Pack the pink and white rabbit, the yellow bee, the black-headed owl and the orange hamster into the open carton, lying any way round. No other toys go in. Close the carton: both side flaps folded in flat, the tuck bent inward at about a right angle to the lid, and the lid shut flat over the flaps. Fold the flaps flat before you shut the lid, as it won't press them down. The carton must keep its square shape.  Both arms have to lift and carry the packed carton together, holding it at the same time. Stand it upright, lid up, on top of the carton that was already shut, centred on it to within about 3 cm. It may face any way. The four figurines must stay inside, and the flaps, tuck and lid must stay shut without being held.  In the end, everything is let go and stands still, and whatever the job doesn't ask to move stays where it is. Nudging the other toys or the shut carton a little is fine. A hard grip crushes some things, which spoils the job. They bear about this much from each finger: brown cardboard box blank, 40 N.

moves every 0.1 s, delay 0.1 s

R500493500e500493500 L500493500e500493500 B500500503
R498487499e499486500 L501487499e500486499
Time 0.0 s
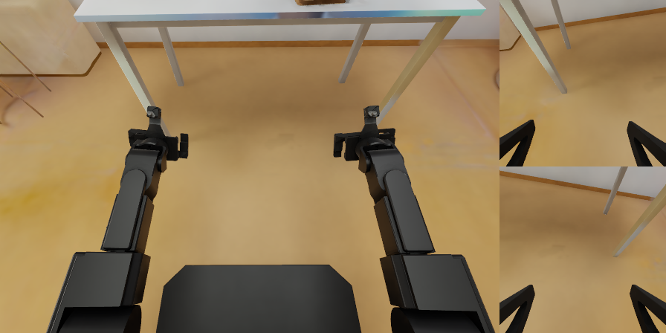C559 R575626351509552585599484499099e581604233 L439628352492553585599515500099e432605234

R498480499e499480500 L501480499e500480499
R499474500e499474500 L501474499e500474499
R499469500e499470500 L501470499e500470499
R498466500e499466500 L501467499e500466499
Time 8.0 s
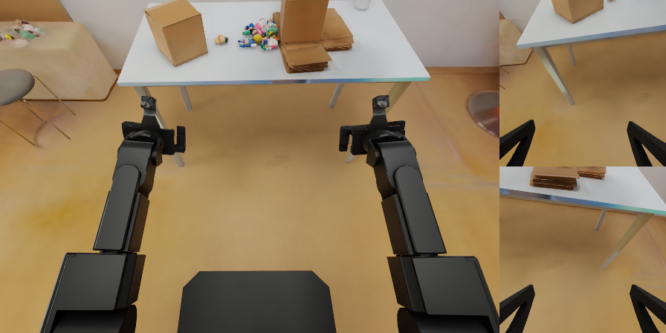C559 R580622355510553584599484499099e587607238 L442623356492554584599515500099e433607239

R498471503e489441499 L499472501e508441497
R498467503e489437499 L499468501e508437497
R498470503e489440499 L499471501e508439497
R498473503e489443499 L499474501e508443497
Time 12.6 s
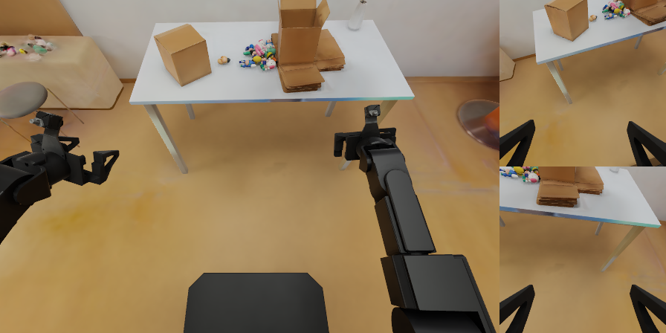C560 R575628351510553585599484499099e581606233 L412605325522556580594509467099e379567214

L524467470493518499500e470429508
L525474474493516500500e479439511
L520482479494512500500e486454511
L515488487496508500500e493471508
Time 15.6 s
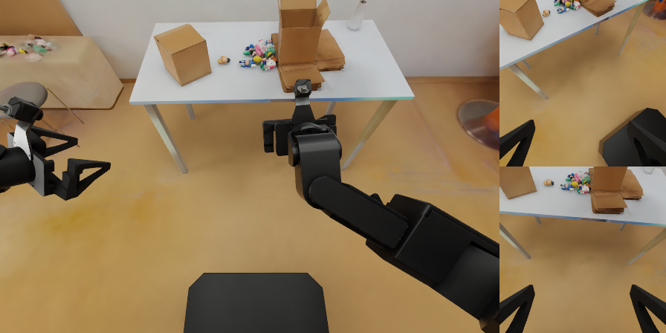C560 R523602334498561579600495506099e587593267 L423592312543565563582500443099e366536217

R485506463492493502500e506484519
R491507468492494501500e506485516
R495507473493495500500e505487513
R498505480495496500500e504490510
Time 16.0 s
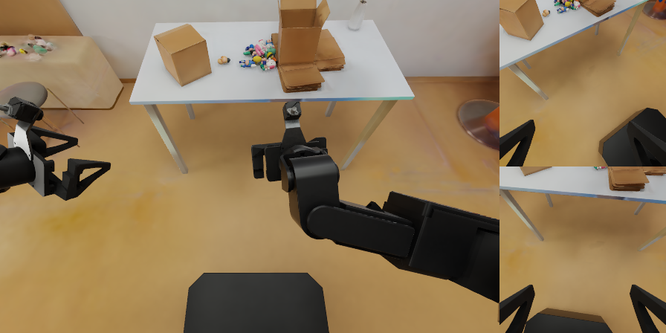C560 R517605320491570571599500513099e588588273 L423592312543565563582500443099e366536218

R501503488496498499500e504493507
R503501495e503495504
R502499501
R502498501
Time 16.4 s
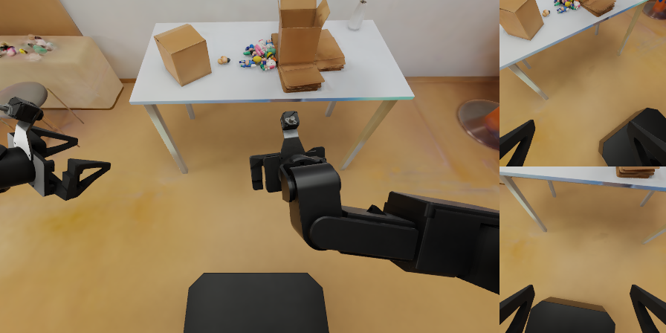C560 R516607315489574566599501515099e588587275 L423592312543565563582500443099e366536218

R502499501
R502499501
R502499501
R502499501
R502499501
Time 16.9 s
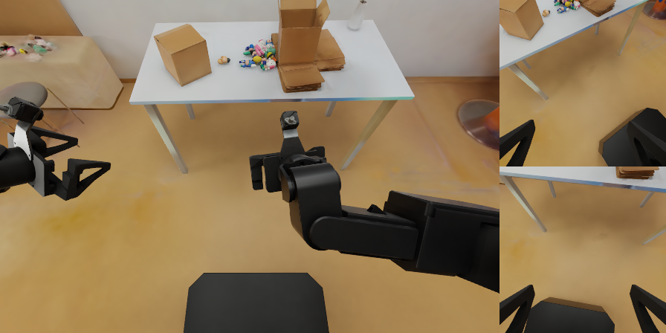C560 R516607315489574567599501515099e589586276 L423592312543565563582500443099e366536218

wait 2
B505501499
B510501499
B515502499
B518502500
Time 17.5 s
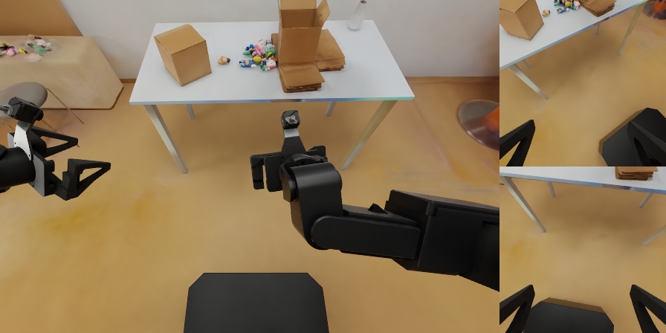C560 R517607316489573567599500516099e589586276 L423592312543565563582500443099e366536218

B520503500
B520503499
B520503499
B520503499
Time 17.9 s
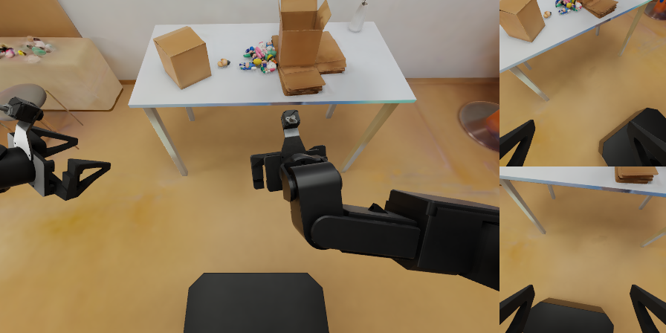C560 R515603311489573567599500516099e588582272 L421588306543565563583500444099e365532211

B520503499
B521504499
B521504499
B521504499
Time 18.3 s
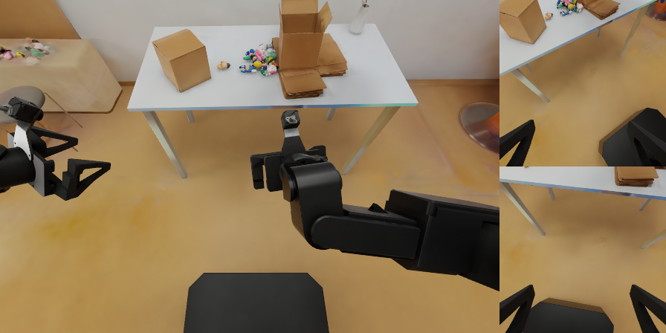C560 R517605316489573567599500516099e590585277 L424591311543565563582500443099e367535217

B521504499
B520503500
B520503500
B520503499
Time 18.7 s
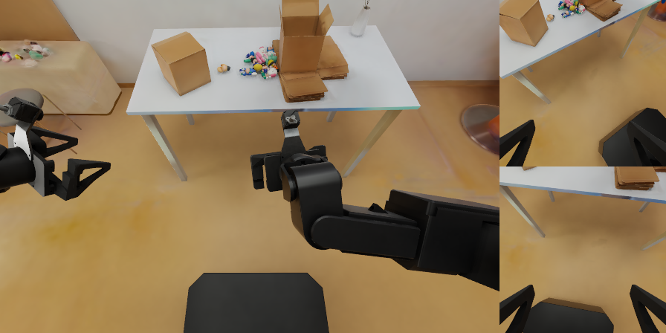C560 R521607315489573567599500516099e593587276 L427592311543565563582500443099e370537216

B520503499
B520504499
B520504499
B520504499
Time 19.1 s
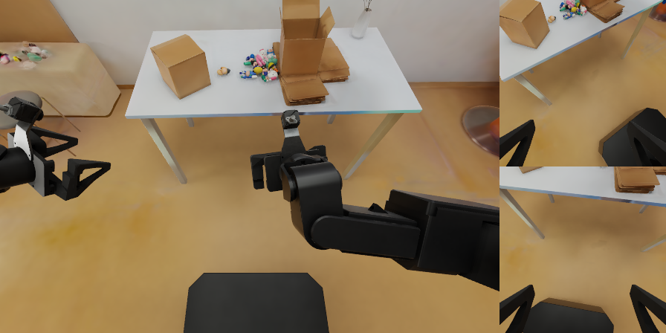C560 R518606317488573567599500517099e591585279 L424591312543565563583500444099e368535217

B521503499
B521503499
B521503499
B521503499
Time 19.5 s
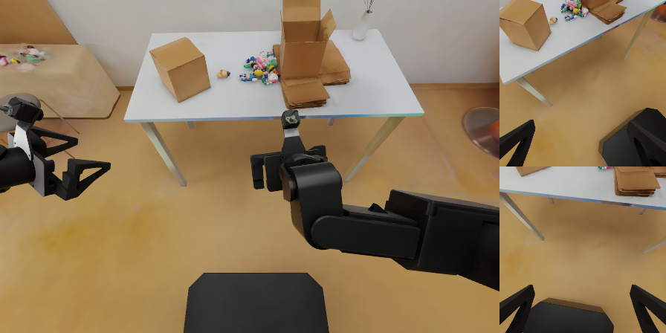C561 R517606312489573567599500517099e590586273 L423591307543565563583500444099e367536212

B520503499
B520504499
B520504499
B520504499
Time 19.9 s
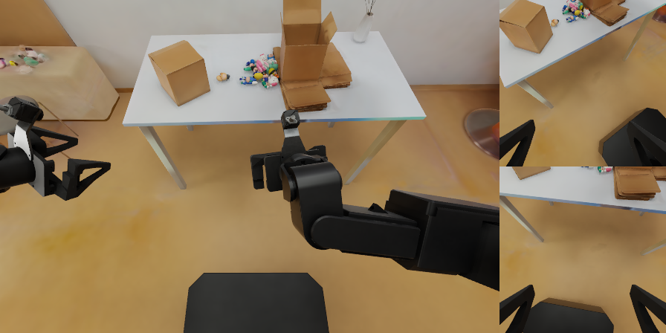C560 R516606313489573567599500516099e589585274 L422591308543565563583500444099e366535213

B520503499
B520503499
B521503499
B521503499
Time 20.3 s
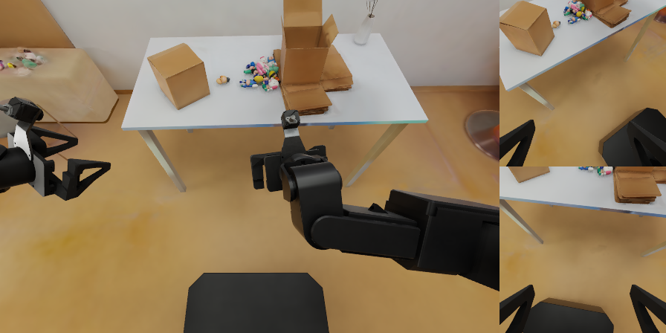C560 R514607317489573567599500517099e587586278 L420592312543565563583500444099e364537217

B521504499
B521504499
B520504500
B520503499
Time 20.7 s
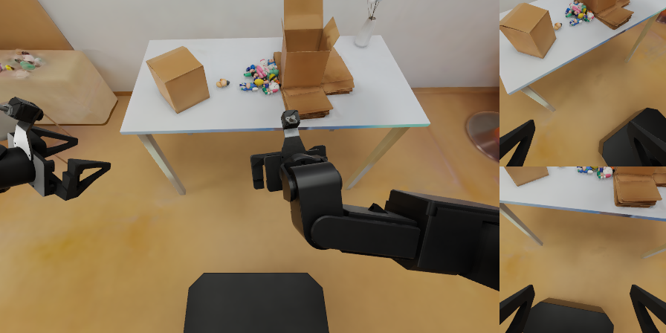C560 R517606315488573567599500517099e590585276 L423591310543565563583500444099e367536215

B520503499
B520503499
B520503499
B520504499
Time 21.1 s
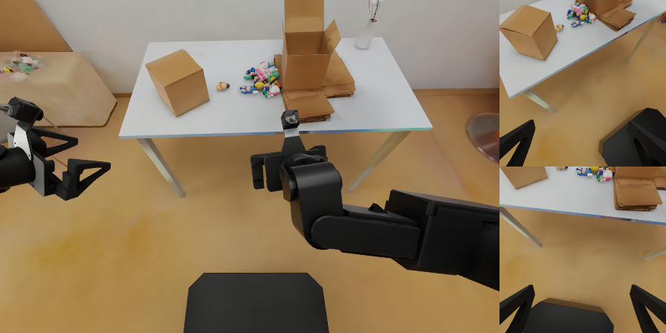C560 R518606315488573567599500517099e591585276 L424591310543565563583500444099e368536215

B520504499
B521504499
B521503499
B521503499
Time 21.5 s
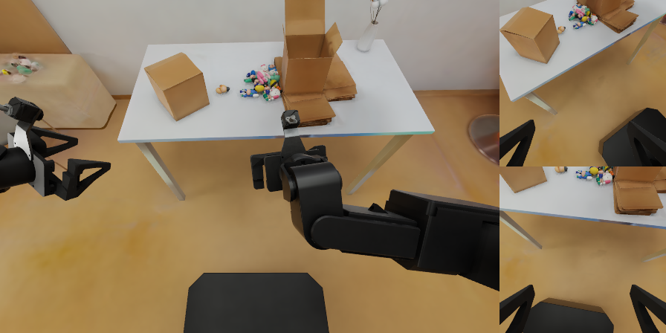C560 R516604317489573567599500516099e588583277 L422589312543565563582500443099e365534218

B521503499
B520503499
B520504499
B520504499
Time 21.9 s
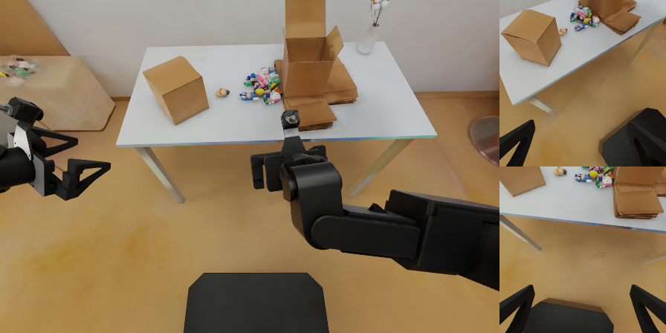C560 R515606313488573567598500517099e588586274 L421592307542565564583500444099e366536212

B520504500
B520503500
B520503499
B520503499
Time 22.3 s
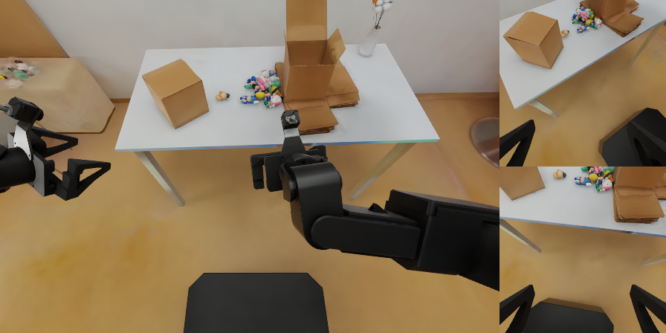C560 R516606313489573567599500516099e589585274 L422591308543565563583500444099e366535214

B520503499
B521504499
B521504499
B521504499
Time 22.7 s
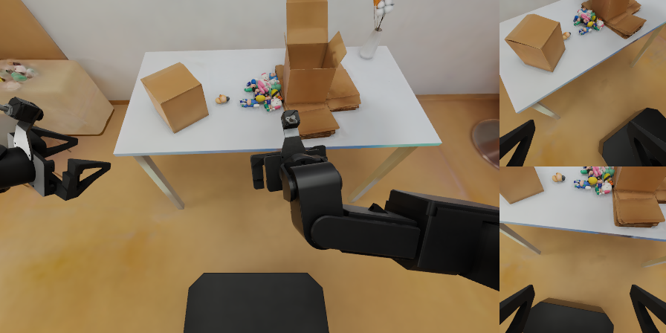C560 R515606314489573567599500517099e588586275 L422591309543565563583500444099e365536214

B521503499
B520503499
B520503499
B520503499
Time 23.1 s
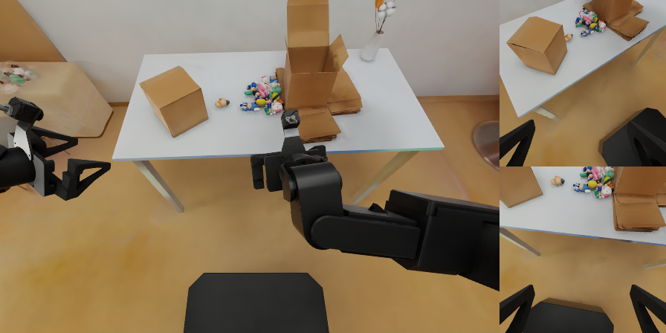C561 R519605312489573567599500517099e592585273 L425590307543565563583500444099e369535212

B520504499
B520504500
B520504499
B520503499
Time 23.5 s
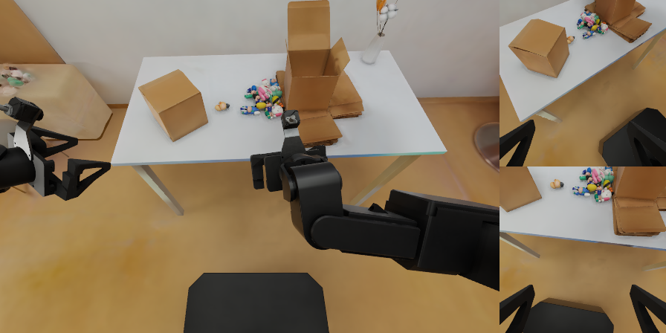C560 R516609317489573567599500515099e589588277 L423594313544565563582500443099e365538219

B521503499
B521503499
B521503499
B520504499
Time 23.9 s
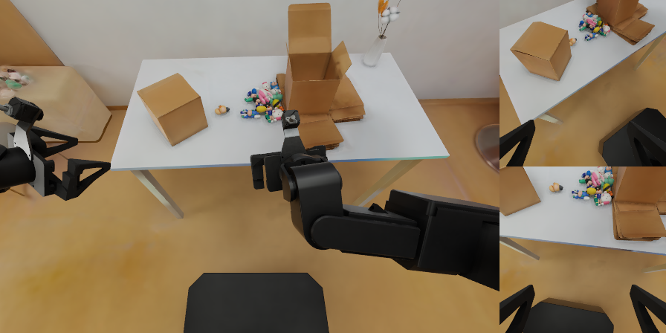C560 R518608316489573567599500516099e591588277 L425593311543565563582500443099e368538217

B520504499
B520504499
B520503499
B520503499
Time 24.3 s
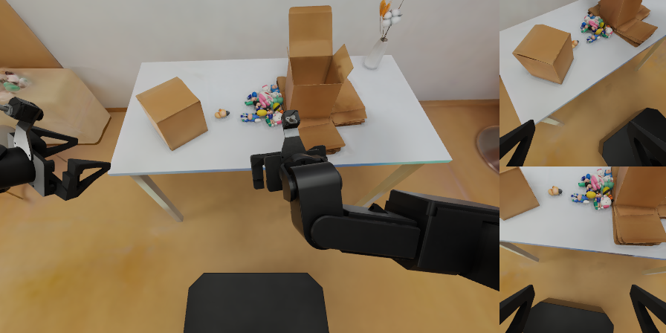C560 R516608313489573567599500516099e588587273 L422593308543565563582500443099e365537214

B520503500
B520503499
B521503499
B521504499
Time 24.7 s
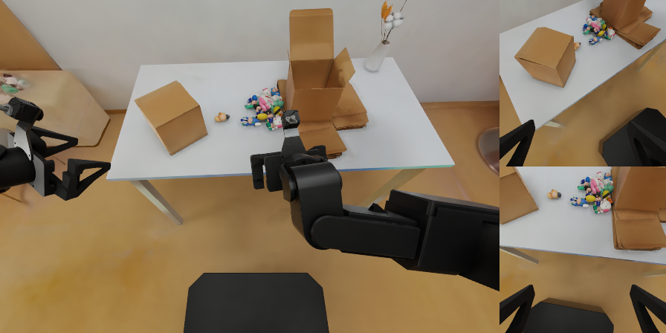C560 R517604313488573567599500517099e590584274 L423590308543565563583500444099e367534213

B521504499
B521504499
B520503499
B520503499
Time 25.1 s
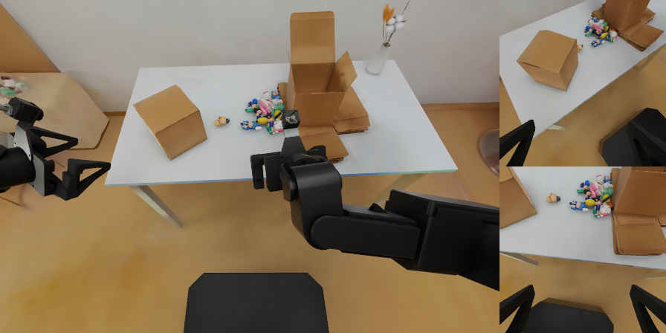C560 R518606316488573567599500517099e591585278 L425591311543565563583500444099e369536216

B520503499
B520503499
B520504499
B520504499
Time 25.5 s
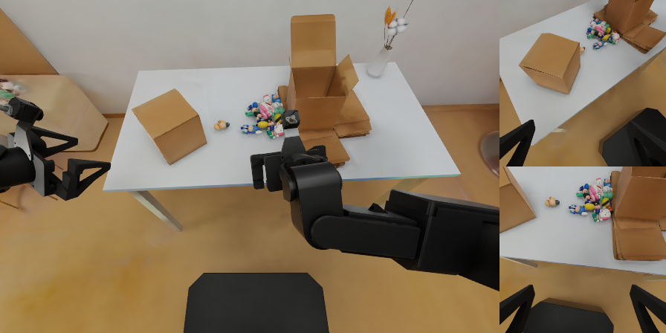C561 R519607318489573567599500516099e592586279 L426592313543565563582500443099e369536218

B520504499
B520503499
B521503499
B521503499
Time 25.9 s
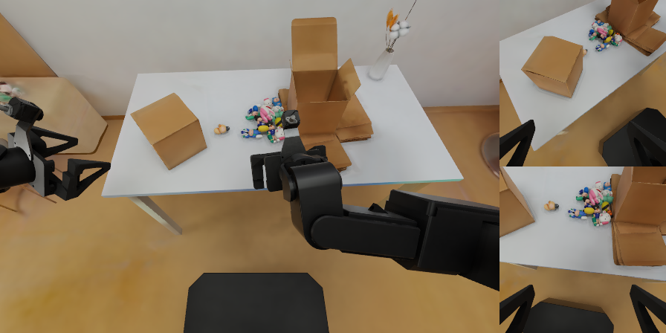C561 R515609313489573567599500516099e588588274 L422594308543565563582500443099e365538214

B521503499
B521504499
B520504499
B520504499
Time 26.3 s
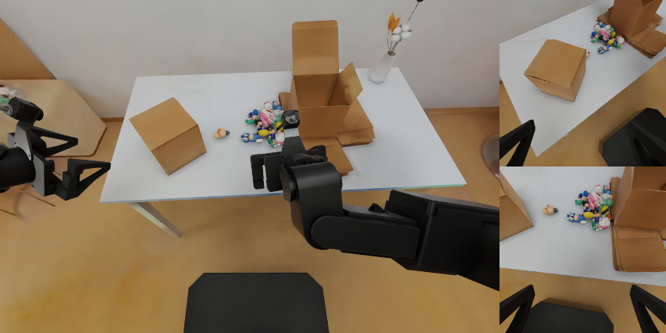C560 R511605318489573567599500516099e584584278 L418590313543565563583500444099e361534218

B520504499
B520503500
B520503500
B520503499
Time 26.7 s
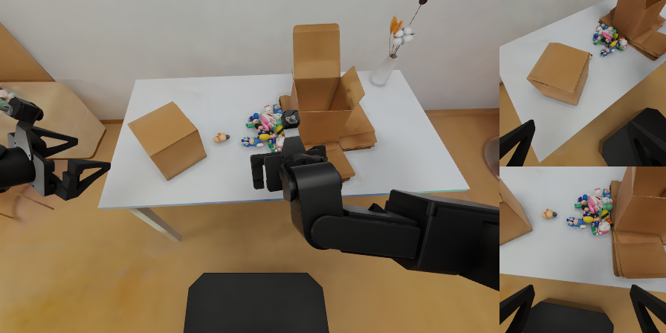C560 R516607316489573567599500516099e588586277 L422592311543565563582500443099e365537216

B520503499
B520504499
B521504499
B521504499
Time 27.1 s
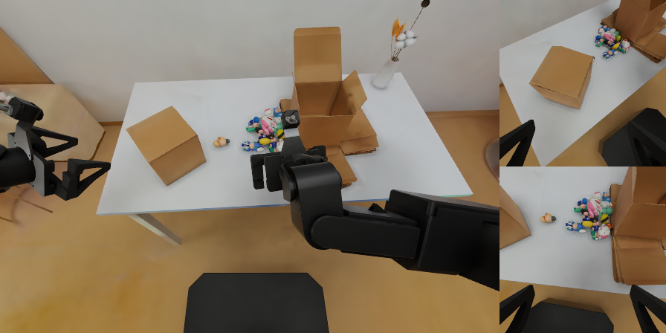C561 R516606315488573567599500517099e589586277 L422592310543565563583500444099e366536215

B521503499
B521503499
B520503499
B520503499
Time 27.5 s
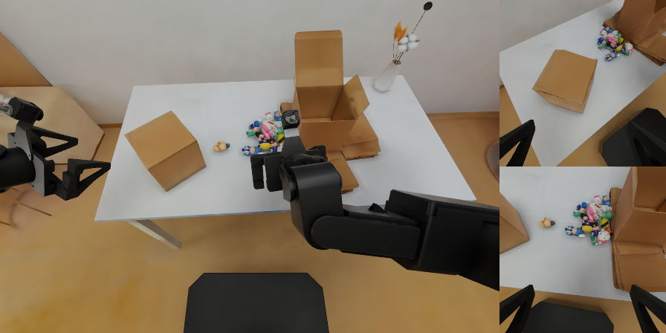C560 R516603317489573567599500516099e589582278 L422588312543565563583500444099e366533217

B520504499
B520504499
B520504499
B520503500
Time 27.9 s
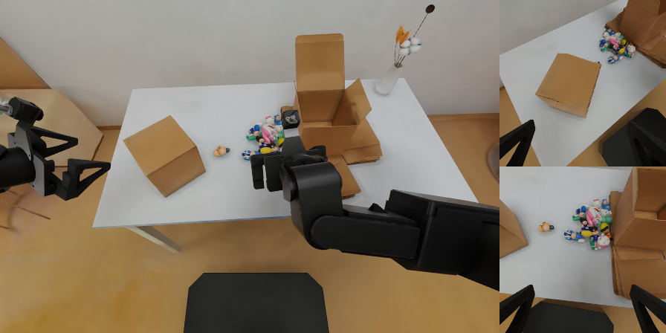C560 R519606313489573567599500516099e591585274 L425591309543565563582500443099e368536214

B520503499
B520503499
B521503499
B521504499
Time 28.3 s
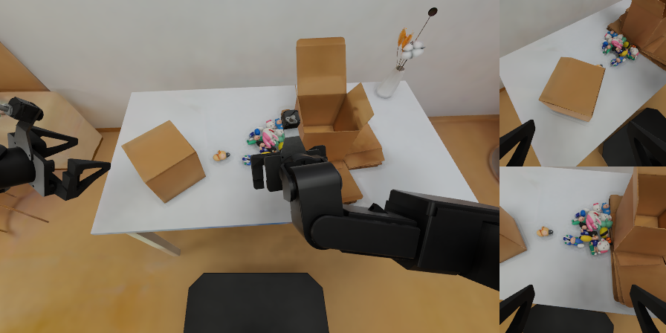C561 R514602316489573567599500516099e586581277 L420587312543565563582500443099e363531218

B521504499
B520504499
B520503499
B520503499
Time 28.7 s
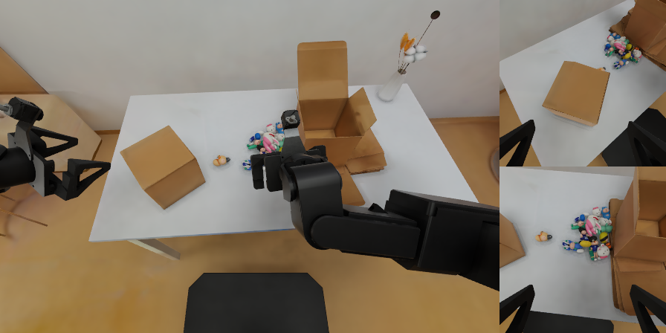C560 R517605314489573567599500516099e590584274 L423590309543565563583500444099e367534214

B520503499
B520503500
B520504499
B520504499
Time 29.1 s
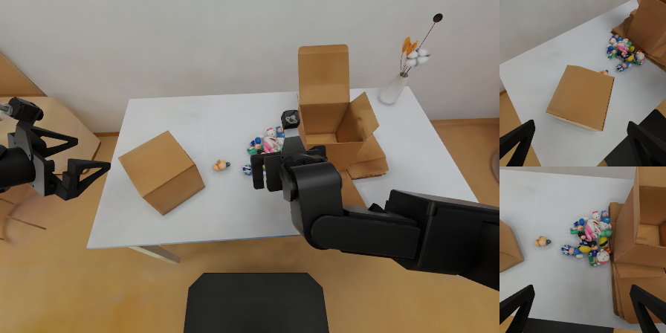C560 R519608310490573567599500515099e591587270 L425593307544565562581500442099e367537213

B521504499
B521503499
B521503499
B521503499
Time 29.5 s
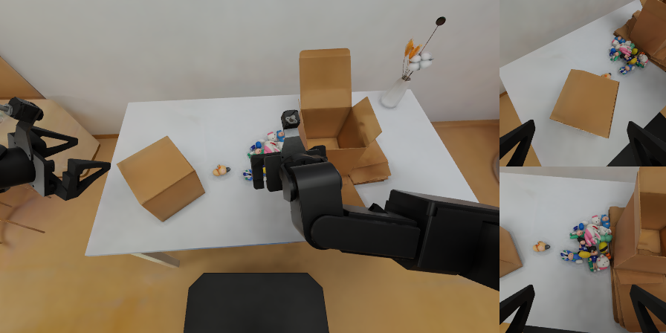C560 R518607315489573567599500516099e591586276 L425592311543565563582500443099e367536217

B520503499
B520504499
B520504499
B520504499
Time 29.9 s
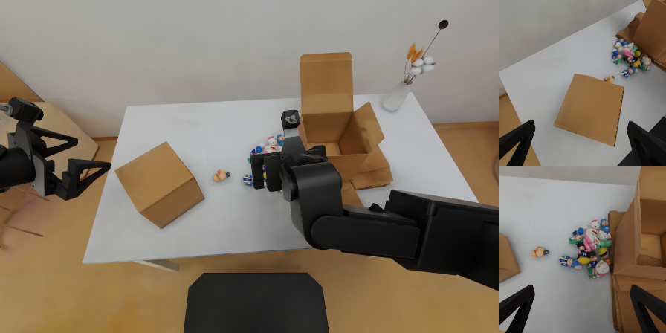C561 R519606316488573567599500517099e592585277 L426591311543565563583500444099e370535216

B520504499
B520503499
B520503499
B521503499
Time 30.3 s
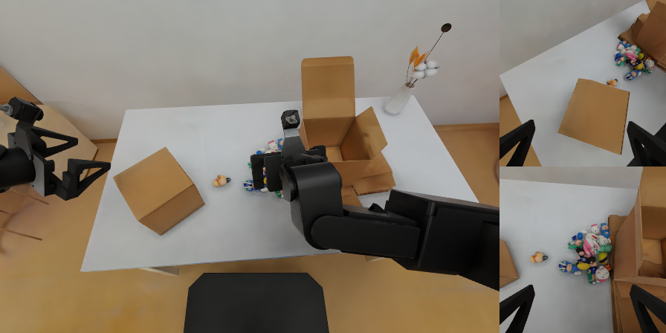C561 R515604317489573567599500517099e588584278 L421590312543565563583500444099e365534217

B521503500
B521504500
B521504499
B515503499
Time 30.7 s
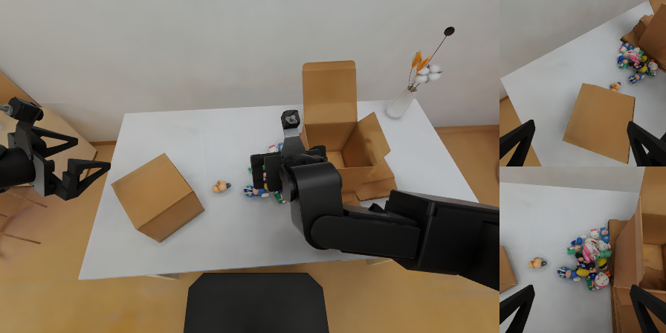C560 R517606316488573567599500517099e590585277 L424591311543565563583500444099e368535216

B510502500
B505502500
hold
hold
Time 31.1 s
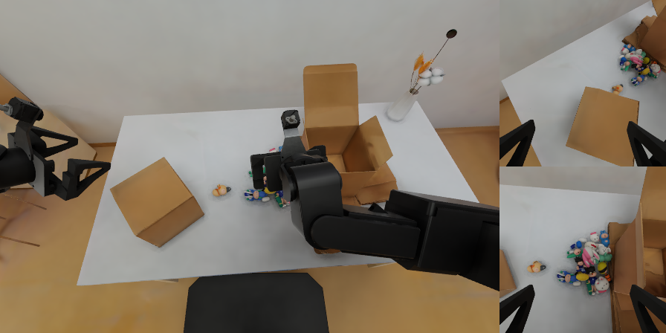C560 R517606316489573567599500516099e590585277 L424591312543565563582500443099e367536217

hold
R499517508496496494491
R498535517491493489491
R502546530490493483485
R502549536490492481490
R501551538490492480484
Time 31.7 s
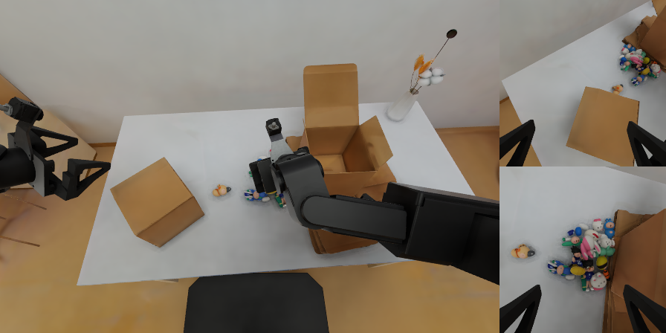C560 R516621320494584554595488529082e589583279 L424591312543565563582500443099e367536217

R500552537489492480489e472486528
R502549533490494483488e471487525
R505542532493495485494
R507535523496498491500
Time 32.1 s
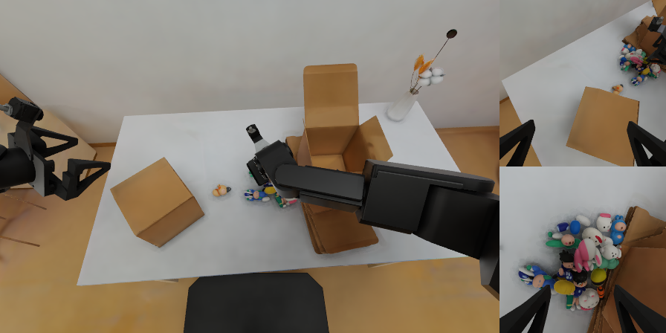C560 R515641332507591540585473545063e580580287 L424591312543565563582500443099e367536217

R507530518500501496500
R505516509
R502507502
R497502498
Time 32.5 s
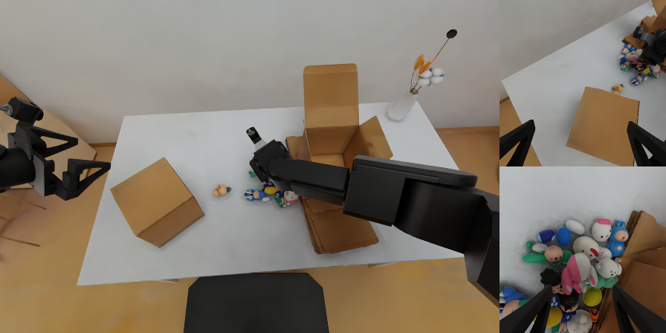C560 R518650338513591540583468545062e575580289 L424591312543565563582500443099e367536217

R497502498
R497502498
R498502498
R499501498
R500501498
